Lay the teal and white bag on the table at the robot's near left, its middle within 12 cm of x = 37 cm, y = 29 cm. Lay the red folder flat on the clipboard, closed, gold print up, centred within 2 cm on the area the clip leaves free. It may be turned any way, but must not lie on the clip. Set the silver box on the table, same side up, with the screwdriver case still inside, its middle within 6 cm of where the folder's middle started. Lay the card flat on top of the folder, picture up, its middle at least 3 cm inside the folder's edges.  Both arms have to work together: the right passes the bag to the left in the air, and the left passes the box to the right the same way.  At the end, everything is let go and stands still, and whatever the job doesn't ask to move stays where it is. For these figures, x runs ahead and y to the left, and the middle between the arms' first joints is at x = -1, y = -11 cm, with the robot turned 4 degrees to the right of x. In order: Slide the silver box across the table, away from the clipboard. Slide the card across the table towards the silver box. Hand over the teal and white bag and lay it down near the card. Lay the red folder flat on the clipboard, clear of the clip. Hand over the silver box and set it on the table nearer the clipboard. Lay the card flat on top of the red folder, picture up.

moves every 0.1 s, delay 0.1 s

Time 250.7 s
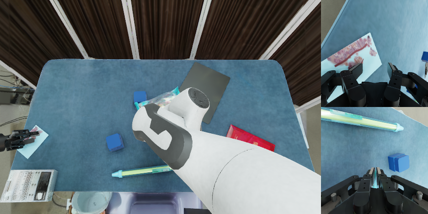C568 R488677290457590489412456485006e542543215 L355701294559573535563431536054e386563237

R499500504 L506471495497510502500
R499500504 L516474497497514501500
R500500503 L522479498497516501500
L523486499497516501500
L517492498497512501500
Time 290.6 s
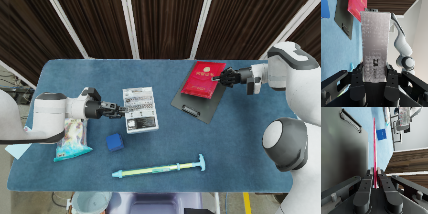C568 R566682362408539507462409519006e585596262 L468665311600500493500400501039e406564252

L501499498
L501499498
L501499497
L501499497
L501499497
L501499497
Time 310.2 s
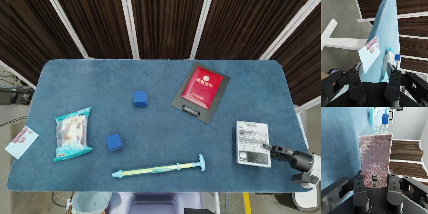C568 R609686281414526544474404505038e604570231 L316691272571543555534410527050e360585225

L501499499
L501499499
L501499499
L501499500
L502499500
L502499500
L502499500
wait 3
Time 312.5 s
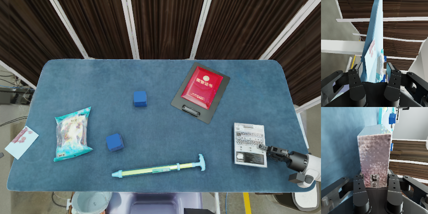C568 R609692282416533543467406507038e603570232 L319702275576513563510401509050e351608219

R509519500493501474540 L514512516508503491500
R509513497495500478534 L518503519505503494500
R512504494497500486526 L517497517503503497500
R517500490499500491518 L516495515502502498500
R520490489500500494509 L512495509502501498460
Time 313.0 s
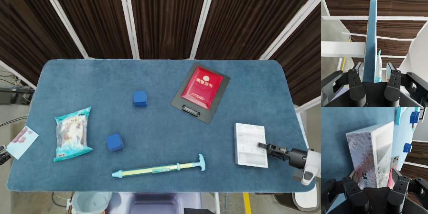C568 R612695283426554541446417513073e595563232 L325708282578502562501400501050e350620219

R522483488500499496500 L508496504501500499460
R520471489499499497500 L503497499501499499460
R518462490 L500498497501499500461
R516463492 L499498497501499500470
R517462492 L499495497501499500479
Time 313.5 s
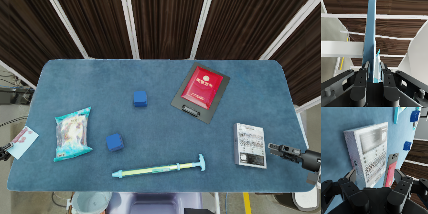C568 R619686280429557542443419513078e592558227 L328707285579500561499400501017e350619221

R519462491 L499491497501499500488
R519466491 L499489498
R522468490499498499507 L502478498
R523470490499498499507 L506468499
R518481492499498500505 L510463499
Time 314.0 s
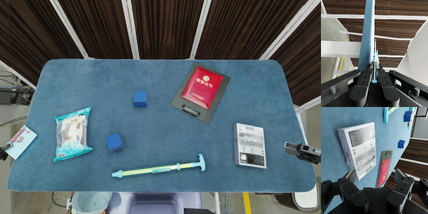C568 R624671278429557543443419513082e589553220 L327704284579500562499400501003e351615221

R513491494498498500500 L513463499
R508499496498497500500 L515468499
R506504497498497500500 L515475499
R505505497498497500500 L513483498
R506506497498497499500 L512489498
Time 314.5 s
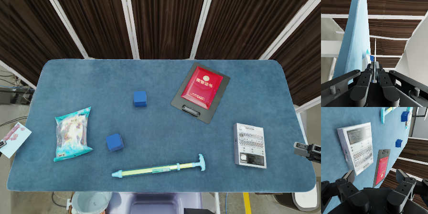C568 R627665277429556543443419513084e588551218 L330692284578499562499400500003e352604221

R506506497498497499500 L510492498
R506506498498497499500 L509493498
R506506498498498499500 L508493498
R506506499 L507493498
R505506499 L506493498
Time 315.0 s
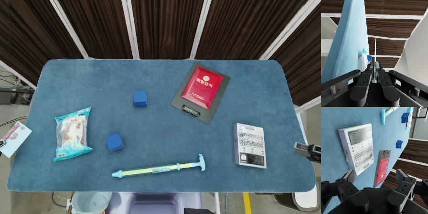C568 R628665277429557542442419512084e588551218 L333688284578499563498400500003e353598221

R503506500 L505496498
R502505500 L503499499
R501503500 L502501499
L501502499
L501502498
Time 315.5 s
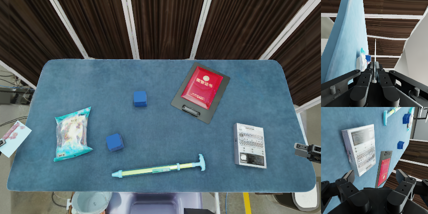C568 R629667277429558540442420513084e589552219 L334686284578499563498400500003e354596221

R499498500 L501502498
R499498500 L500502498
R499498500 L500501499
R499498500 L500501499
R499498500
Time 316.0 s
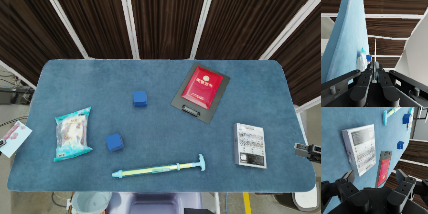C568 R629667277429558540442419513084e589552219 L334686284578499563499400500003e354596222

hold
hold
hold
hold
hold
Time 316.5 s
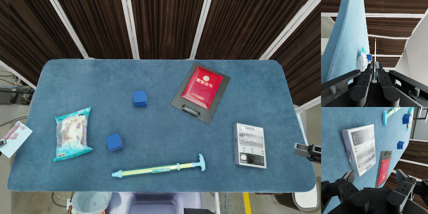C568 R629667277429558540442419513084e589552219 L334687284578500562499400501003e355595222

hold
hold
hold
hold
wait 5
L503498501
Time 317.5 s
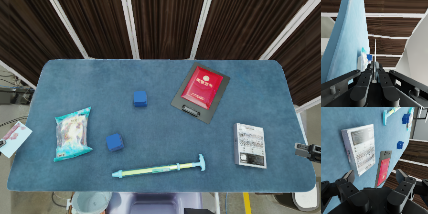C568 R629667277429558541442419513084e589552219 L334686284578500562500400501003e355595222

L506496502500501501497
L514489505499501502497
L522481508497502504497
L532473511496502505497
L539467512495502507497
L544464511495502507497
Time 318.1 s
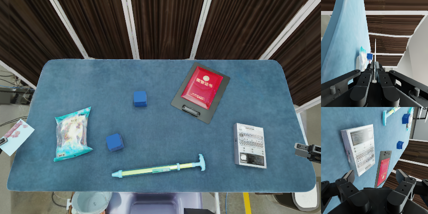C568 R628667277429557541442419513084e589552219 L337684286580503560502400502003e356592223

L547465509495502507497
L550472509495501506497
L553479509496501505497
L552486508496500504497
L554491510497500504497
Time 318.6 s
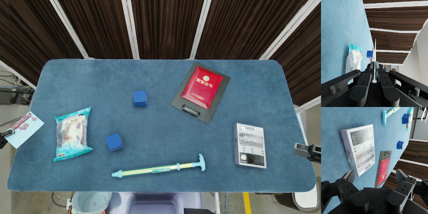C568 R628667277429557541442419513084e589552219 L352673293582513555511401507003e368574227

L554495511498500503497
L553495513
L553495515499498502497
L552495517499498502497
L551495517499498502497
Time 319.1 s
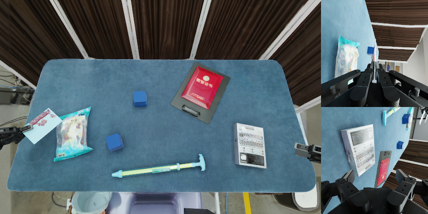C568 R628667277429557541442419513084e589552219 L370673298584518551515402509003e377566230

L551494517500498502497
L551495517500498502497
L550495517499498502497
L550495516499498502497
L550495516499498502497
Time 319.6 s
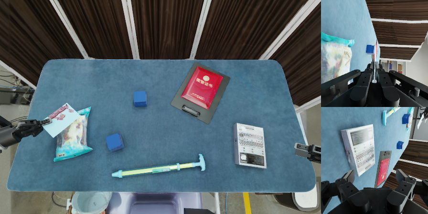C568 R628667277429557541442419513084e589552219 L387673304585520548518402510003e385561232

L549495516499498502497
L549495516499498502497
L549496516499498502497
L548496515499498502497
L548496515499498502497
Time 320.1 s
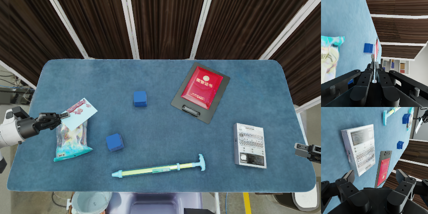C568 R629667277429558541442419513084e589552219 L405673311586523545521403511003e392557234

L548496515499499502497
L547496515499499502497
L547496515499499502497
L547496515499498502497
L547496515498498502497
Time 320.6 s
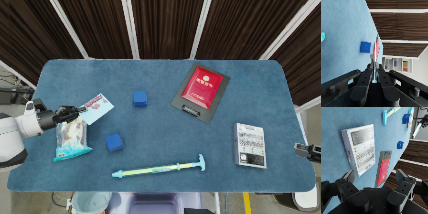C568 R629667277429558541442420513084e589552219 L420673317587526543524403510003e399555236

L547496515498498502497
L547496515498499502497
L546496515497499502497
L546497515497499501497
L546497516497498501497
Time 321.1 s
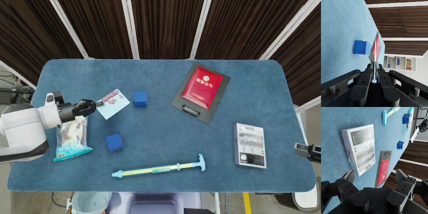C568 R629667277429558541442420513084e589552219 L439673324587530540528405510003e406553238

L545497516496498501497
L545496518496498501497
L545496520496498501497
L544495521497498501497
L544496522497499501497
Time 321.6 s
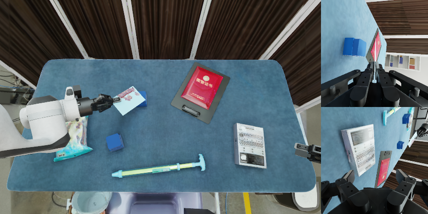C568 R629667277429558541442420513084e589552219 L455673328587533537531406510003e412553241

L545497522496499500497
L545498523496499500497
L546501524496498500497
L546503525496498499497
L546504525496498499497
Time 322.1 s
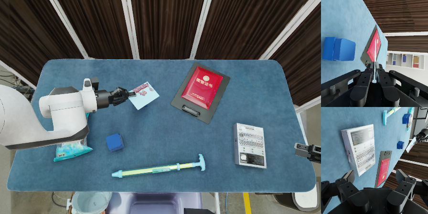C568 R629667277429558541442420513084e589552219 L473671335587537534536407510003e419554243

L546507525495499498497
L547509526494499498497
L546510526494499498497
L547511526494498497497
L548512526494498497497
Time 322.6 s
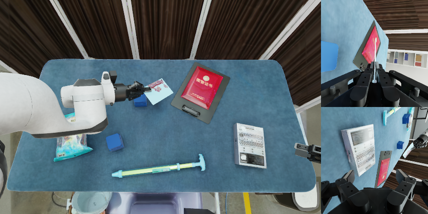C568 R629667277429558541442420513084e589552219 L490672341587539530538408511003e424557249

L547512526493498497497
L548513526493499497497
L548513526493499497497
L548513526493499497497
L548514525493500498497
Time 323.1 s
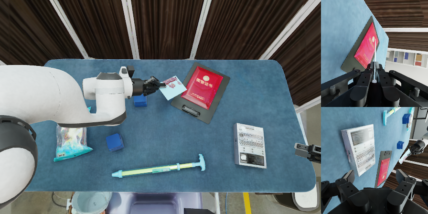C568 R629667277429558541442420513084e589552219 L506674348588539526537408514003e429564256

L548514525493500498497
L547514525493501498497
L548514525493500498497
L548515526493500498497
L548515525493500498497
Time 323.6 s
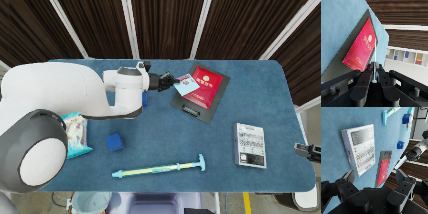C568 R629667277429558541442420513084e589552219 L523677354589540522537409517003e436573263

L548516525494500498497
L548516526494500498497
L544516525494500498497
L539515524495499498497
L534515522495498499497
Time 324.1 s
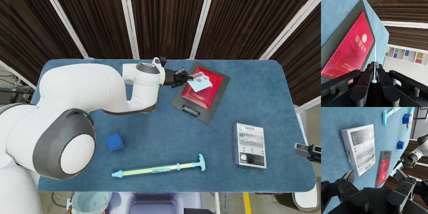C568 R629667277429558541442420513084e589552219 L540680360590540517537409519003e444583268

L527519520496498499497
L522522518496498499497
L515528515496498499497
L509534513496498500497
L503535509494497504514
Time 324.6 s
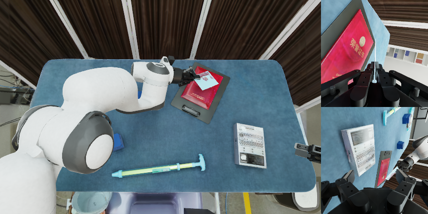C568 R629667277429558541442420513084e589552219 L548685364590540516537409520003e450592270

L499533507492497507505
L495526503489497512520
L493519500487497516512
L491513497486497518530
L489509493486497518521
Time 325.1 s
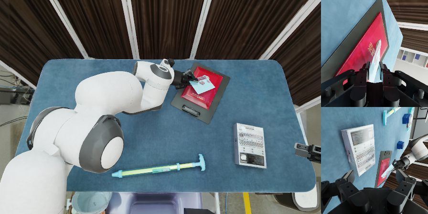C568 R629667277429558541442420513084e589552219 L546695365584553512548417528023e454597271

L487505490489497514513
L484502487491497510505
L481495484493497506500
L478489480494498504500
L477474478495498503500
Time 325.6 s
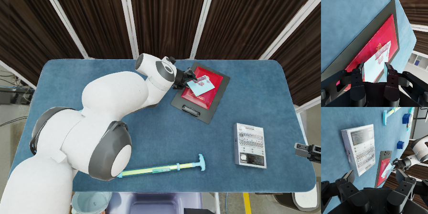C568 R629667277429558541442419513084e589552219 L543696364576565509559427534040e458593268

L477460477495498502500
L473447474495498501509
L469440470495499501509
L465442465494499501537
L462447461494499501530
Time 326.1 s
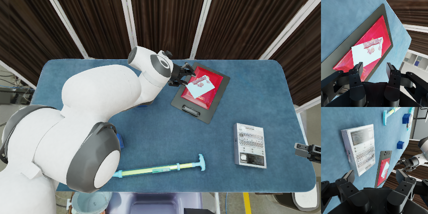C568 R629667277429558541442419513084e589552219 L537681361575565510559427534050e454580263

L465460462493499501534
L470472464493500501525
L479486470494500500517
L487495476494500500509
L493501481494499500500
